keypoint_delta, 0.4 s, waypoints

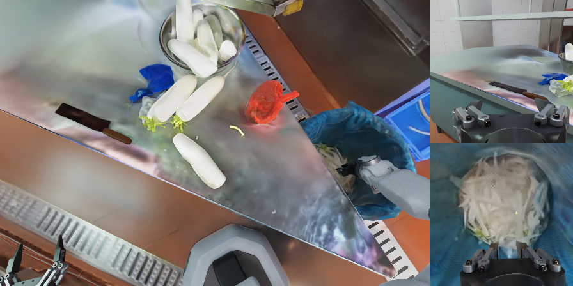R 608 1077 216, 7 97 24, -87 18 -46, 31. L -410 574 -60, -20 27 94, 98 -1 22, 90. Camera 770, 0 95 30, 100 0 0

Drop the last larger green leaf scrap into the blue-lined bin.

R499498499504500502496502498
